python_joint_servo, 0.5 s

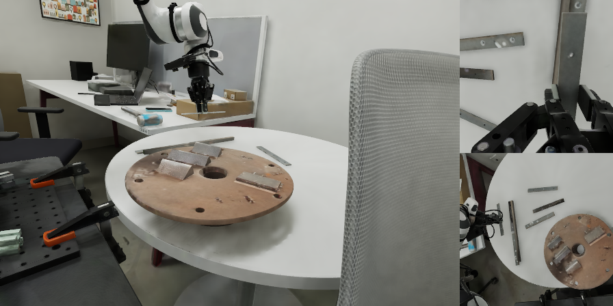R joints 20 40 11 -90 -24 122 36, 610 292 121, 1 -23 -97, -13 97 -23, 22. Camera 150 -499 298, 57 75 -34, 81 -58 9
arm.servo_j([0.353, 0.705, 0.193, -1.564, -0.411, 2.125, 0.622])
arm.gripper.move(0.022)

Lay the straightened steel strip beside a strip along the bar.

arm.servo_j([0.453, 1.051, 0.141, -1.149, -0.428, 2.029, 0.699])
arm.gripper.move(0.000)
